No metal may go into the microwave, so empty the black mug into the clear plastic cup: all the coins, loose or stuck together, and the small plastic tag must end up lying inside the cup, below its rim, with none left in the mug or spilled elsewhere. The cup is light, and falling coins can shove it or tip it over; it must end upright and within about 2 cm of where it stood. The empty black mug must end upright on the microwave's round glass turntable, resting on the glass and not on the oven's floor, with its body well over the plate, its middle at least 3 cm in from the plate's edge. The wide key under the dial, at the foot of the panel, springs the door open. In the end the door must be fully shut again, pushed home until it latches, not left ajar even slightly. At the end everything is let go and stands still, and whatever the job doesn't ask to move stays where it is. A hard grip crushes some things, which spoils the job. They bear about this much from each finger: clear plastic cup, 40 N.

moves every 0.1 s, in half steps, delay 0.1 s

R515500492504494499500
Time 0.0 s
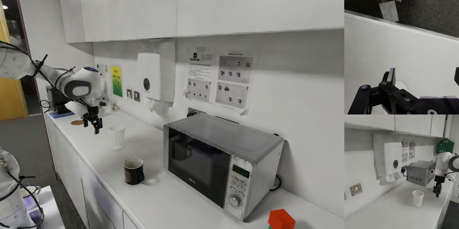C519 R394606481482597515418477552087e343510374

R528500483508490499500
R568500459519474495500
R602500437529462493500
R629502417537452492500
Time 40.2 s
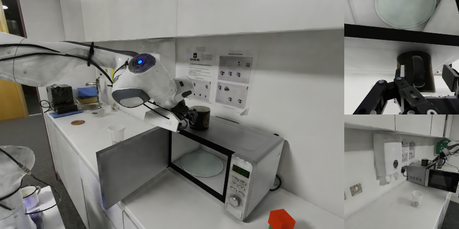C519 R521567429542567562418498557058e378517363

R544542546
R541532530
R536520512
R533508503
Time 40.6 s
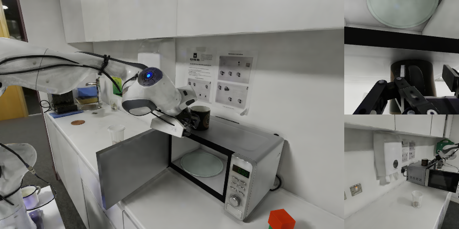C519 R524575436541566562417499556058e384519364

R528496498499506496500
R525486494499506496500
R523482492499506496500
R523482492499506496500
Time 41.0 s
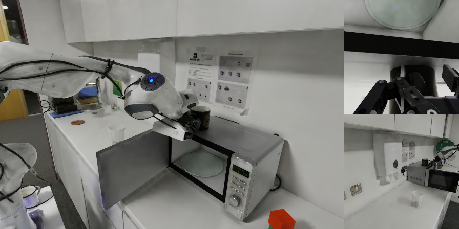C519 R525577437541566563417499556058e387520363

R523482490500506498460
R521484491500506498460
R517486493500506498460
R512490496500504498460
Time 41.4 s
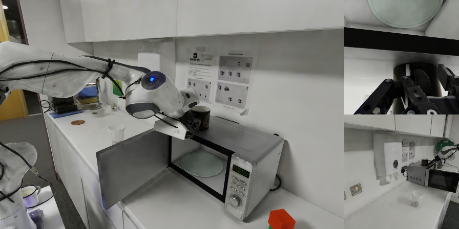C519 R527575436543566562418500557034e387520364

R506496499500502500466
R502498500500500500477
R500500502500500500482
R498500500500500500482
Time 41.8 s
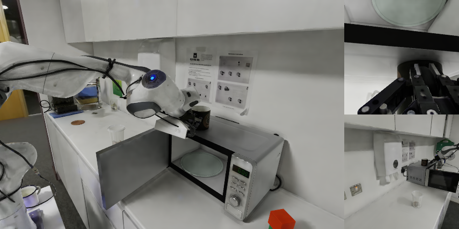C519 R528575436544566561419500558018e387520364

R498500500500500500482
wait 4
R498488500
R498478500
R488464478500496500490
R478450453500492500490
R461452407500486500490
R447460369500480498490
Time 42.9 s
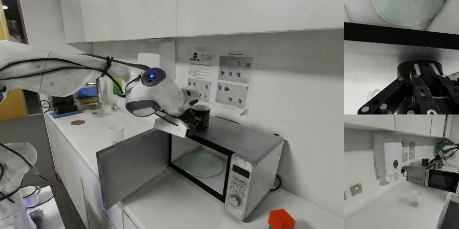C519 R526572432542566562418499557018e384520361

R438472348500476498490
R429480347502474498490
R428494362504474497490
R430502375506472497490
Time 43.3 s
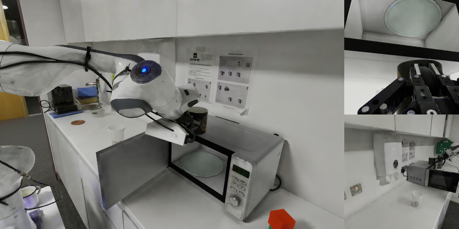C519 R520569409537568564414500551018e377520353

R445542418506478497490
R460578454505484495490
R474618492505490495490
R487646510503494495490
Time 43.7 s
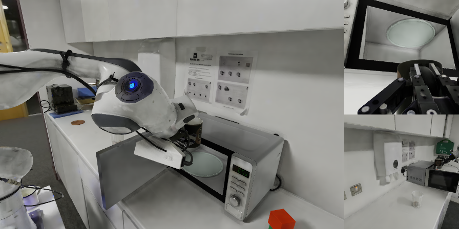C519 R513578393532567567410499544018e373523343

R497662517501498496490
R503664520503500495490
R505656519503502495490
R506646515503502495490
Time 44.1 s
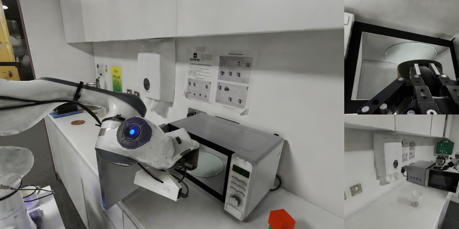C519 R513603394533567566411499546018e377528338

R506610509503500495490
R505578507503500495490
R505538503503498493490
R504512499501498494490
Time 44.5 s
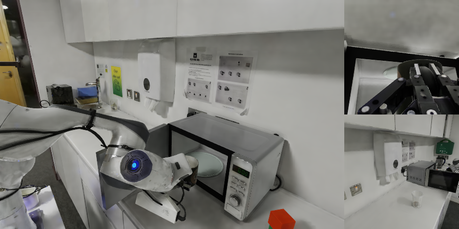C519 R513619396534567567412498547018e383534334

R504498497501498494490
R501496496
R501494496
R501496496
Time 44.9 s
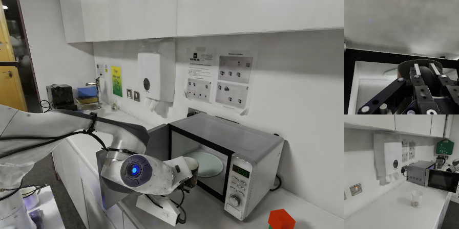C519 R513619396534566567412498547018e383535333

R502496498
R500496498
R498496498
R498496498
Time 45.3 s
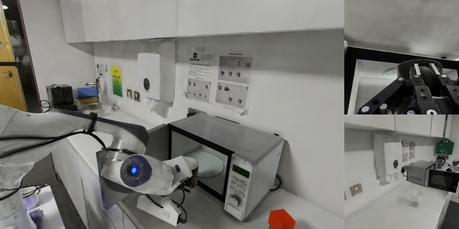C519 R514619396535566567411500546018e383535333

R498496500
R498496502
R498496502
R499496504
R498498502
